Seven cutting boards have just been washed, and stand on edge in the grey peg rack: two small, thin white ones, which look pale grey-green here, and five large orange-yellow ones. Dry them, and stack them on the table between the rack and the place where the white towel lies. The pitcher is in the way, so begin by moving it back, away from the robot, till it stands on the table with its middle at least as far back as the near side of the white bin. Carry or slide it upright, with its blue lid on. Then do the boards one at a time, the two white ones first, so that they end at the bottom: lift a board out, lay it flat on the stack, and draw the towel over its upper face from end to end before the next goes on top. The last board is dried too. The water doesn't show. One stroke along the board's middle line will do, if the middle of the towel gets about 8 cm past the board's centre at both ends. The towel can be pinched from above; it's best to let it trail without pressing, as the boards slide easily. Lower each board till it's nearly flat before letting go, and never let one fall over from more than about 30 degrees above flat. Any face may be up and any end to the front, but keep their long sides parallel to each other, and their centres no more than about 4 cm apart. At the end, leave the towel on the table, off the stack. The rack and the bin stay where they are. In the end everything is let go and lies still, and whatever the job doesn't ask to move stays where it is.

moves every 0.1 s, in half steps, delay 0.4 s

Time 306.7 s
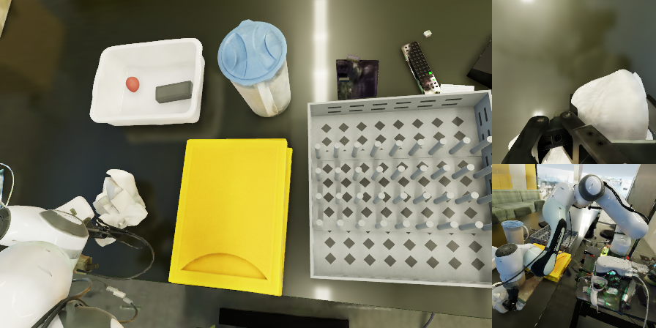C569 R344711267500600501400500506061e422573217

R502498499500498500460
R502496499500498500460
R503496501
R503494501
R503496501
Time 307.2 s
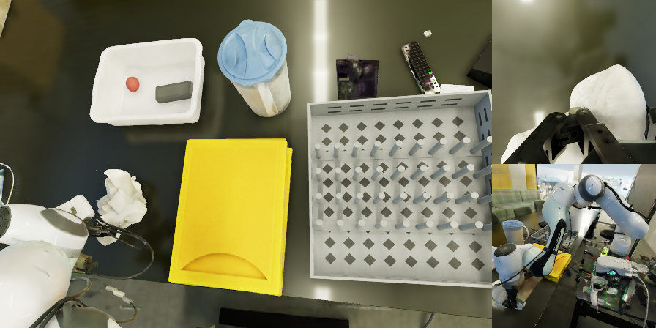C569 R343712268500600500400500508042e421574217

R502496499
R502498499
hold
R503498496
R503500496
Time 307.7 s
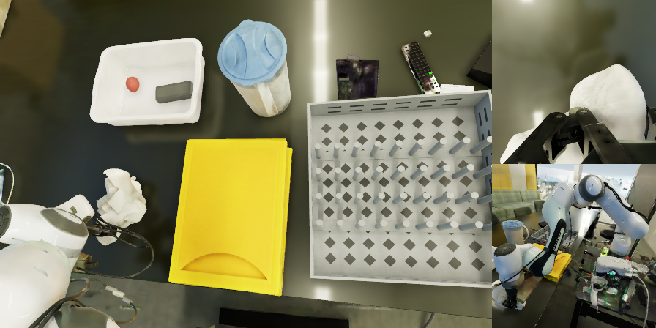C569 R343711268500600500400500507042e421573216

R503500496
R503500496
R503500496
R503500496
hold
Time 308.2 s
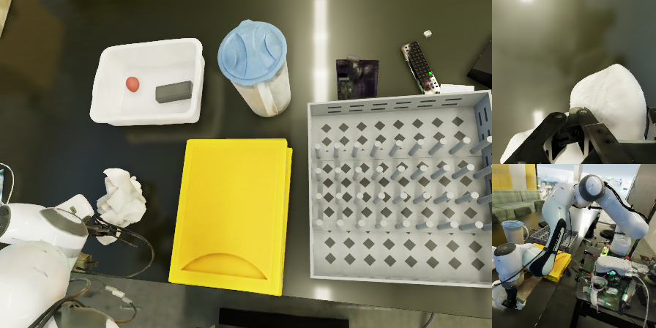C569 R343711268500600501400499507042e421573216

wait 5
R502472504
R505444506
R510398511
R516362510
R522334509
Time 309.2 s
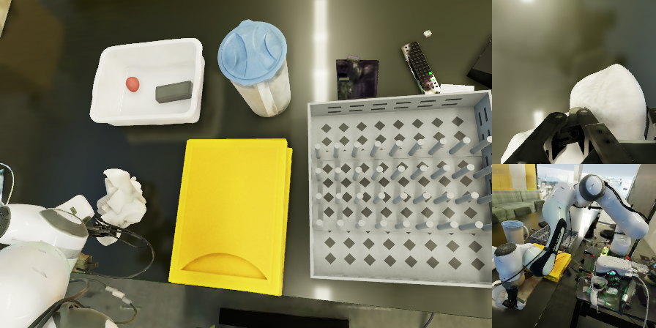C569 R344711268500600500400500507042e422572216

R528320506
R536318509
R542322512497496495490e536404434
R562336525496498496490e536416439
R580350538
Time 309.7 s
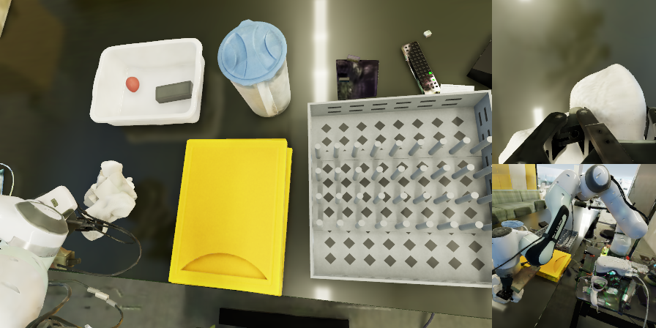C569 R344692271498600501400498508042e425562212

R604378555496502497490
R621402571
R629438578497504499490
R627462582
R602480569496502502490
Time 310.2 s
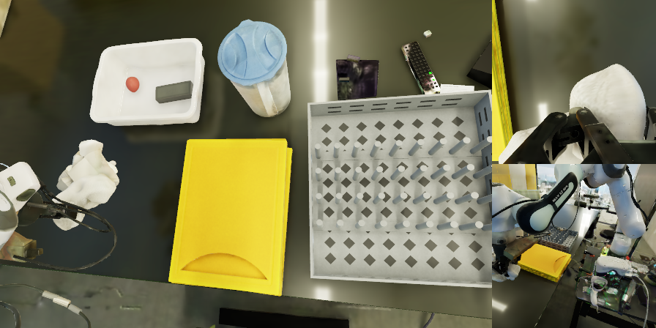C569 R352661277500600501400499509042e432547202

R579490559
R543494536
R515496521
R499498512
R494498510
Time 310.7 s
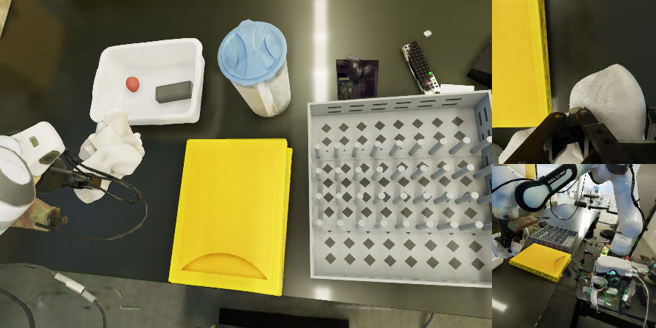C569 R376650291500600502401500512042e440542198

R494498510
R494498510
R493500508
R493502508
R494504505
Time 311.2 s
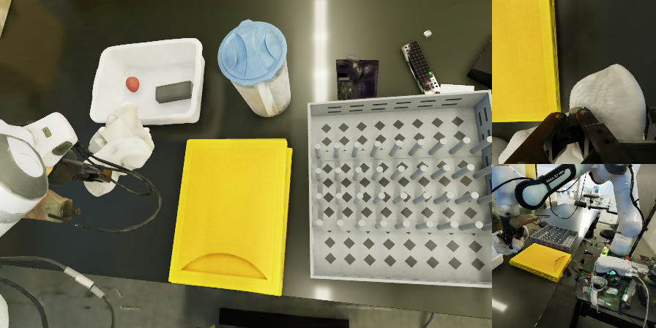C569 R380650293500600502401500512042e442542198

R497502504
hold
hold
R504498498
R504498498
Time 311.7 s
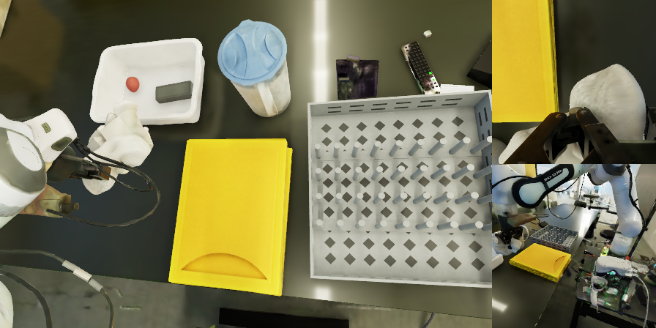C569 R379650294500600500401500511042e442543200

R505498497
R506498499
R506498499
R505500497
R504500498
R503500496
R503500496
R504500498
R504500498
R504500498
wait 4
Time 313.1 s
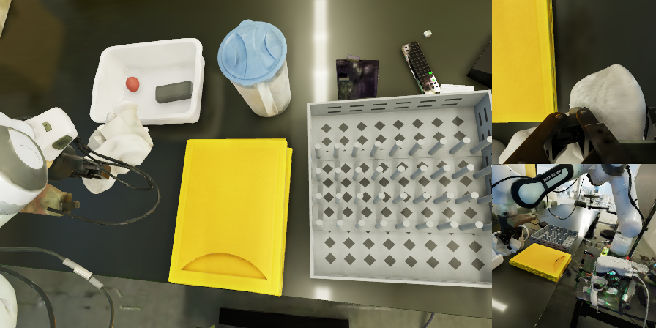C569 R379650294499600500401499511041e442544200

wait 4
R528508502
R555514503
R602526507
R635534510
R657542510
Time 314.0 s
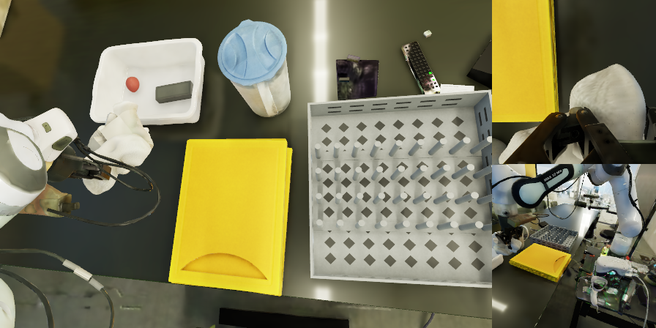C569 R380650294500600500401500511041e443543200

R668546509502496504490
R667550507502494504490
R660554506502494504490e539496489
R632570505499494503490e531510504
R606582502497496504490
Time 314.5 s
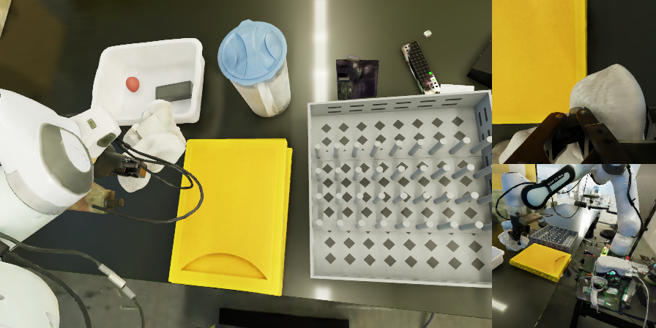C569 R402655295501600499401501512041e450542198

R563596500494496505490
R535610502490496507490
R511622504490496507490
R500630504490496507490
R488604477494498505490
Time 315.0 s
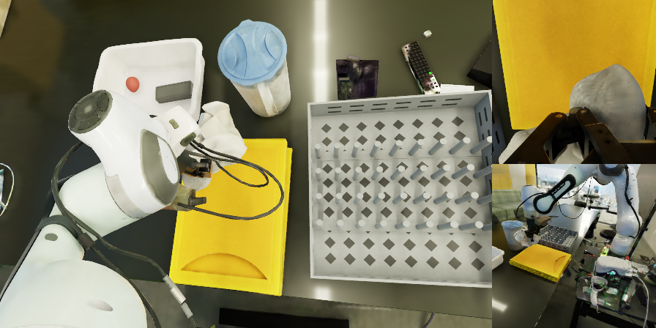C569 R432667295502600497401503510041e458543197

R481576449496498504490
R478544421
R481518400
R486502384
R489492373e470428432
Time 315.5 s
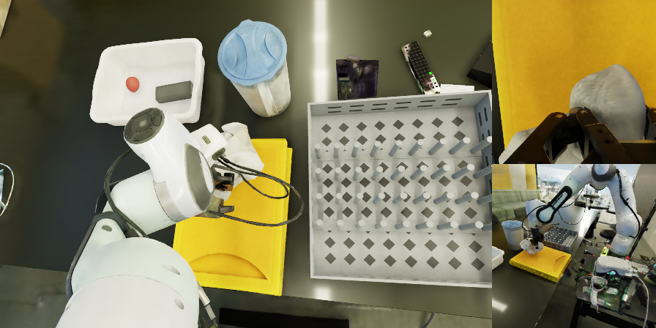C569 R436685289500599489400501509041e462549203

R491488368e467426427
R490488366504504500490
R490488366504506500490
R491488368504506500490
R488488369504506500490
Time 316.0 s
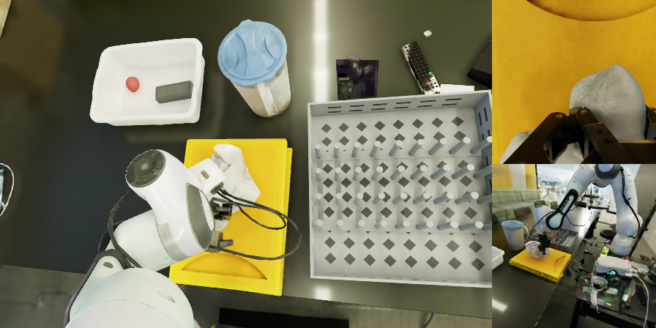C569 R433691271499599487400500507041e461544198

R486486370504506500490
R487486386504506500490
R490486402504506500490
R496488439506504499490
R499490471506504499490
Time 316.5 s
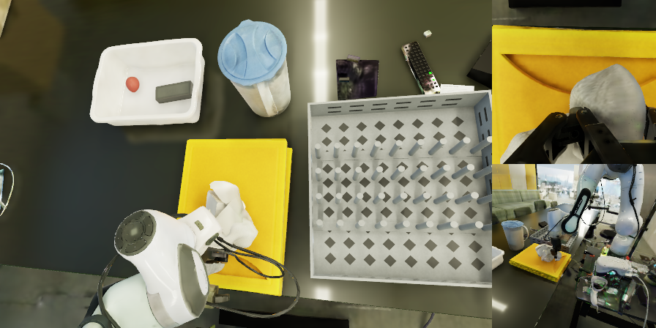C569 R431690246499599487400500506041e456534187

R498492496504502500490
R496494509504504503490
R491494513504504503490
R490496512504504503490
R492496511
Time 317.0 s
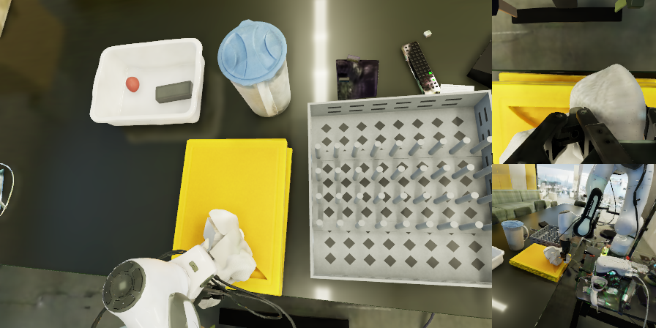C569 R431689230500599488400501507041e451529178

R493498508
R496498506
R497500504
hold
hold
